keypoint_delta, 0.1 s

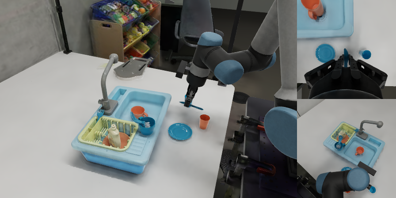R 168 551 742, -15 98 10, 32 -5 95, 16. Camera 642, 0 59 81, 100 0 0

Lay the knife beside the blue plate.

R488521503525502502511505473
